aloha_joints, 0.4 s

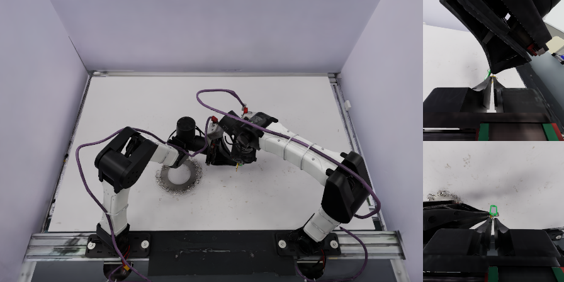R joints 44 94 78 -61 17 55, 249 -92 136, 36 -5 -93, -21 -98 -3, 3. L joints -36 117 53 56 69 -9, 251 -69 115, -26 -96 -6, -93 23 27, 3. Camera -172 9 946, 52 0 -86, -1 -100 0
[-0.622, 2.035, 0.925, 0.979, 1.212, -0.156, 0.04, 0.774, 1.642, 1.369, -1.065, 0.293, 0.953, 0.04]

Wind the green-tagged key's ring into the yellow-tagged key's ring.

[-0.613, 2.000, 0.911, 0.944, 1.201, -0.111, 0.00, 0.765, 1.657, 1.386, -1.112, 0.263, 0.950, 0.00]
